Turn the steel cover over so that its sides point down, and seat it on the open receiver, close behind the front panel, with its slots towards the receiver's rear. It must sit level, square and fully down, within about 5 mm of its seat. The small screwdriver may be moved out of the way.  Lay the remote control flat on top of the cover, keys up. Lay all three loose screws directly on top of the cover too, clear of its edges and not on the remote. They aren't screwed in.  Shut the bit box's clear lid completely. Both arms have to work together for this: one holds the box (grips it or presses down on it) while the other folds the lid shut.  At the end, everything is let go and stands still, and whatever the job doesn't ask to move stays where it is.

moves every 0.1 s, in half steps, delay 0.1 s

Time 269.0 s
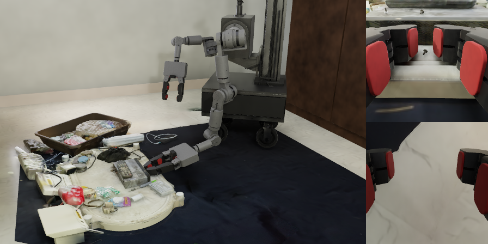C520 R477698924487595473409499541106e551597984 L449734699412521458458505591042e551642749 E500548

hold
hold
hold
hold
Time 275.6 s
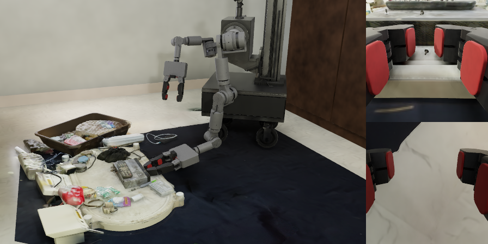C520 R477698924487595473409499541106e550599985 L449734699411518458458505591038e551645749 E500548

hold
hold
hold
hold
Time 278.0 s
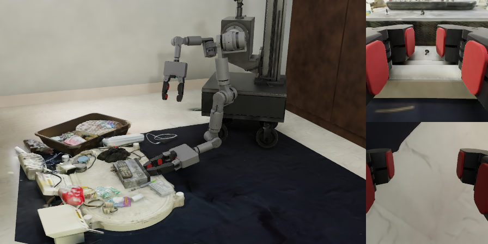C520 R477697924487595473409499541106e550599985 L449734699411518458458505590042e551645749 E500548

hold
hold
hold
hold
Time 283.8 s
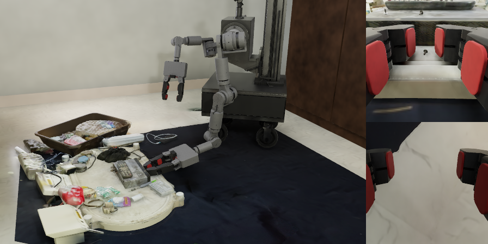C520 R477697924487595473409499541106e550599985 L448734700411518458458505591040e551645749 E500548

hold
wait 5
L500502500500500500465
L500502500500500500465
hold
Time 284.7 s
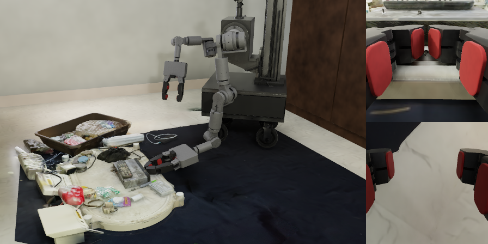C520 R477697924487595473409499541106e550599985 L448735700411518458458505591002e551645749 E500548

hold
hold
hold
hold
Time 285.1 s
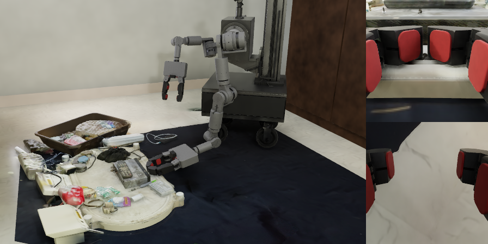C520 R477697924487595473409499541106e550598985 L448735700411518458458505591002e551645749 E500548

hold
hold
L500500500
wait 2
L500494500
L500490500
L501486502
L502482501
L502476501
L502476501
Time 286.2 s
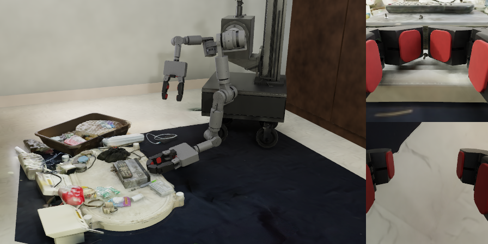C520 R477697923487595472409500541106e550597984 L449732700411518458458505591002e552643749 E500548

L501484502
R500506500 L500496500
R501510502
R500510500
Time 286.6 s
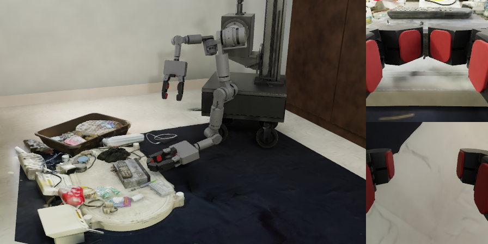C520 R477696923487595472409500541106e551595984 L449729700411518458458505591002e552640749 E500548

R500508500
R500504500
hold
hold
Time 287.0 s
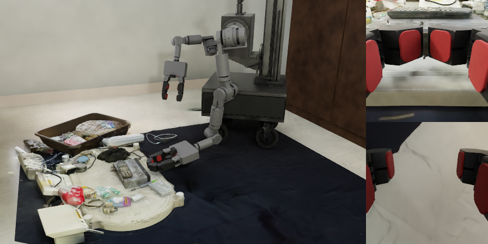C520 R477697923487595472409500541106e551595984 L449729700411518458458505591002e552639749 E500548

hold
L500486500
L500476500
L500472500
L498472501
L494470500
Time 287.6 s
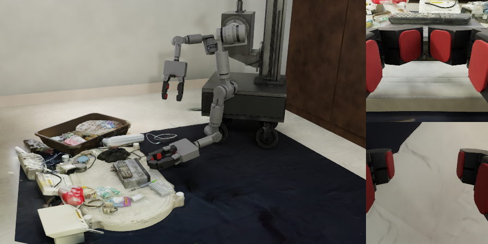C520 R476696923487595472409500541106e551592983 L449725700411518458458505591002e552635749 E500548

R501506502 L494480500
R500508500 L485490500
R500512500 L475494500
R500510500 L471494501
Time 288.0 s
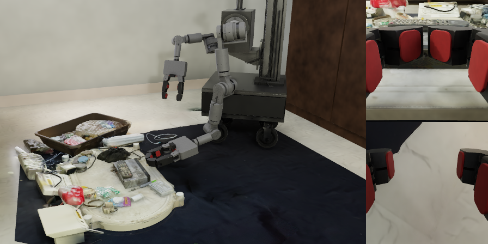C520 R477696923487595472409500541106e552591982 L446722700411518458458505591002e551633749 E500548

R500506500 L475494500
L477496498e510500481
L475498498e502500485
L473500501e494500491
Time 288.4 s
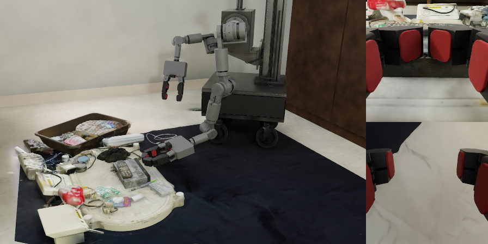C520 R476697923487595472409500541106e552591982 L441721700411519458458505591002e548632748 E500548

L473500501e487500497
L478498502e485498500
L481500499
L483502498
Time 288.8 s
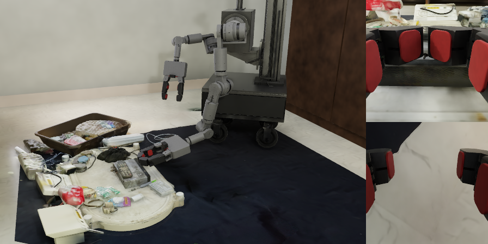C520 R476697923487595472409500541106e552591982 L436721700411519458458505591002e545632749 E500548

L484500500
R502504499 L485502500
L487502497
L487502499
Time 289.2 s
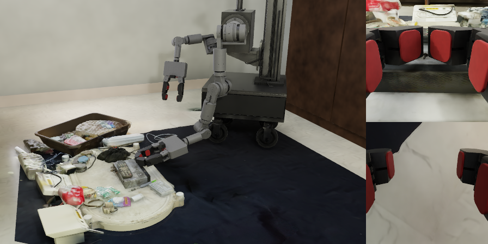C520 R477698923487595472409500541106e552592982 L433721700411519458458505591002e543632749 E500548

L488502501
L489502499
L491502498
L494502500
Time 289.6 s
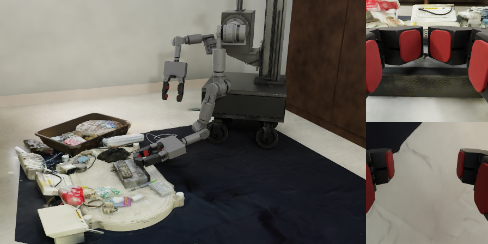C520 R477698923487595473409500541106e552592982 L430722700411519458458505591002e541633749 E500548

L494502500
L493504498
L493504498
L495504497
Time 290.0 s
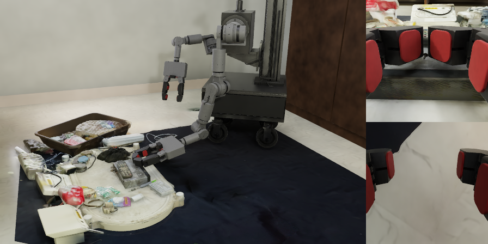C520 R477698923487595473409500541106e552593982 L429722700411519458458505591002e541633749 E500548

L495504497
L494506500
L494502500
L495504497
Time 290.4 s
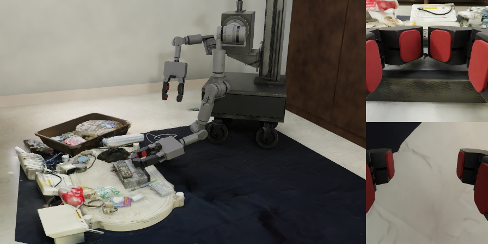C520 R477698923487595473409500541106e551594983 L428722699411519458458505591002e540634748 E500548

L495506497
L496506499
L498504499
hold
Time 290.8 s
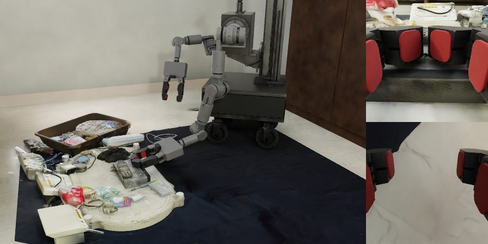C520 R477698923487595473409500541106e551594983 L427723699411519458458505591002e540635748 E500548

hold
hold
L500500500500500500538
L502500501500500500538
L502500501500500500507
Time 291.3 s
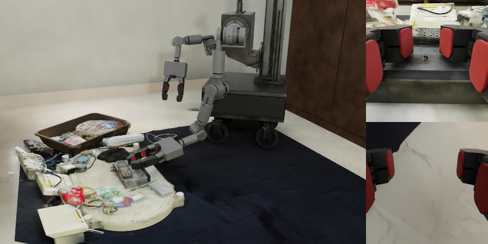C520 R477698924487595473409500541106e551594983 L427723699411519458458505591044e540635748 E500548

L502500501
L502498501
hold
L507490502500500500507
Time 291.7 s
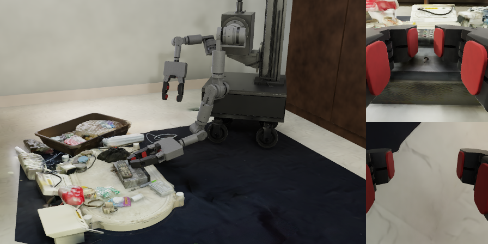C520 R477698924487595473409500541106e551593983 L427723699411518458458505591045e540634748 E500548

L512480505
L517476508500500500540
L519478510500500500540
L514486507500500500535
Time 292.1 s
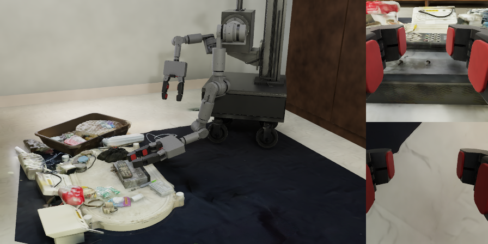C520 R476696923487595472409500541106e552591982 L430719699411518457458505590080e541631749 E500548

R501506502 L514486507500500500533
R501510502 L519486510500500500508
R500508500 L516488506
R500508500 L516490506503500495500
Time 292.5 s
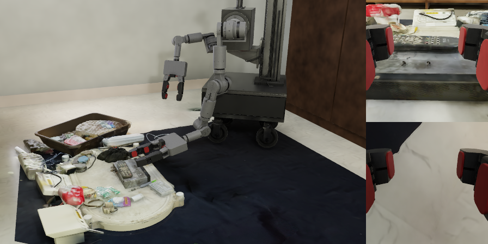C520 R477696923487595472409500541106e552589982 L433717701411518457458505590106e547628746 E500548

R500506500 L520488505504500493500e607488417
R501506502 L525484508504502493500e588482434
L527492499502500493500
L521496501
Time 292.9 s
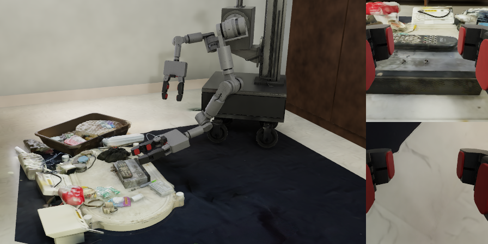C520 R477697924487595473409500541106e552588981 L437714703412523458458505591106e560627737 E500548

L517494502501500496500
L513496501e530494480
L512496499501500498500
L511496501503500497500
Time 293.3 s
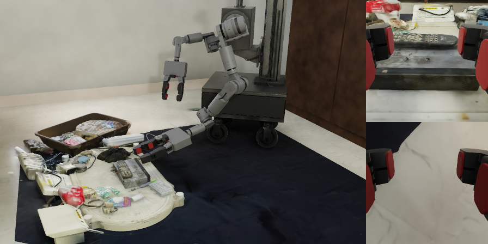C520 R477697924487595472409500541106e552588981 L440713703412525459458505591106e566626733 E500548

L513496501
L511496501501500498500
L510496499
L508496500501500498500
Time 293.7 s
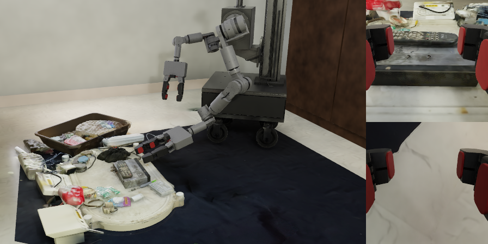C520 R477697924487595472409500541106e552589981 L441712704413527459459504591106e570625730 E500548

L508498500
L508498500499498498500
L508496500499498496500
L508496500
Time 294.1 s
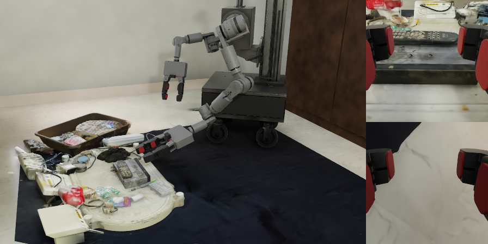C520 R477697924487595472409500541106e552589981 L443712704414529459458505591106e572624729 E500548

L510498499501500498500
L508496500
L508496500
L508498500501500498500
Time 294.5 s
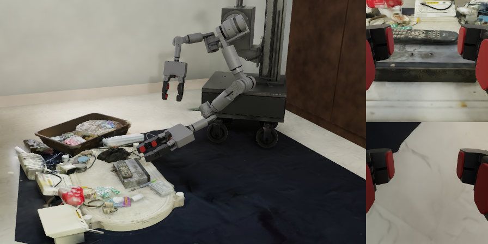C520 R477697924487595472409500541106e552589981 L444711704414530459458505591106e575623728 E500548

L506498500
L506498498
hold
hold
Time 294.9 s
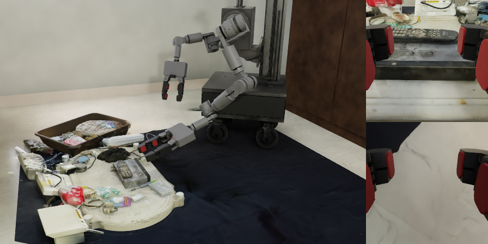C520 R477697924487595472409500541106e552589981 L445711704414531459458505591106e576622726 E500548

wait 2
L502488499
L504476499501500498500
L505472497
L507482496
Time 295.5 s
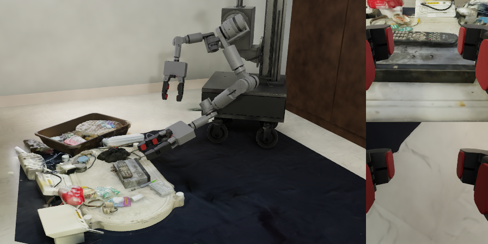C520 R477697924487595472409500541106e552589981 L445707704414532459458505591106e579621724 E500548

L505482497
L506476498501500498500
L507474496
L505482497
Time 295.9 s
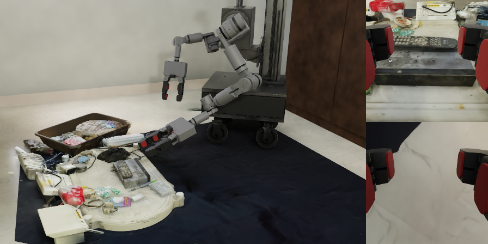C520 R477697924487595472409500541106e552589981 L447702703415533459458505591106e582618721 E500548

L505480497
L505474497501500498500
L505474497
L505482497
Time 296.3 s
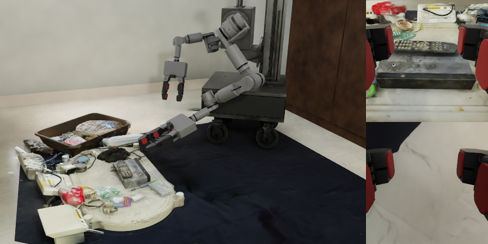C520 R477697924487595472409500541106e552589981 L447697703415534460459505591106e585616718 E500548

L504492499
hold
hold
hold
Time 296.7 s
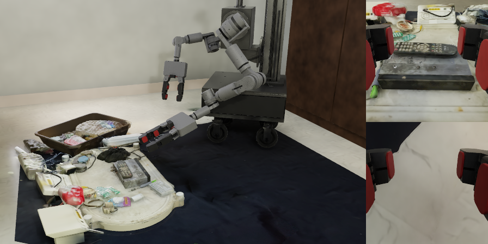C520 R477697924487595472409500541106e552589981 L448696703415534460459505591106e586615717 E500548

hold
hold
hold
hold
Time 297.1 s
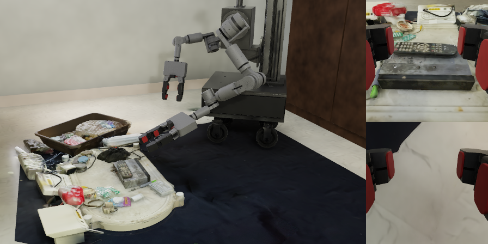C520 R477697924487595472409500541106e552589981 L448696703415534460459505591106e586615717 E500548

hold
hold
hold
hold
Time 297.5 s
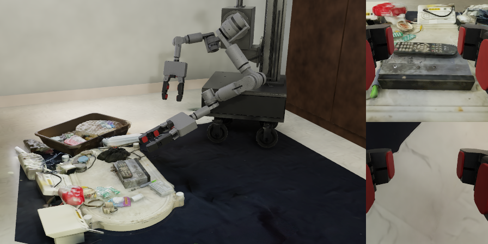C520 R477697924487595472409500541106e552589981 L448696703415534460459505591106e586615717 E500548

hold
hold
hold
hold
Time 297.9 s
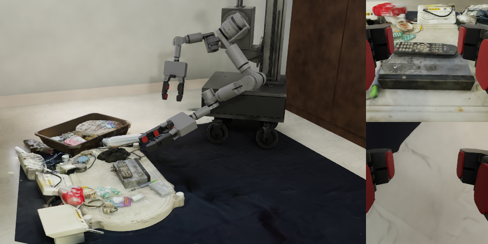C520 R477697924487595472409500541106e552589981 L448696703415534460459505591106e586615717 E500548

done
